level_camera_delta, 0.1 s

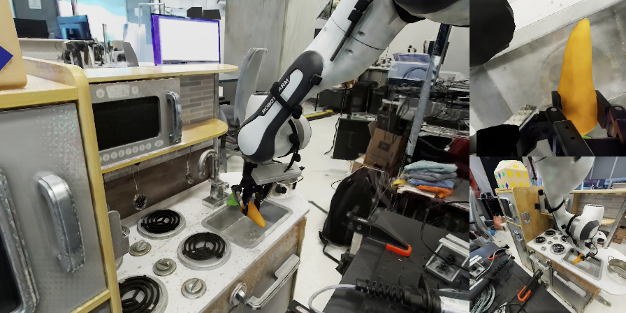R 67 453 725, -4 100 5, -87 -1 -49, 34. Camera 552, 2 37 93, 100 -4 0

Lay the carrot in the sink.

R498531512503530499466
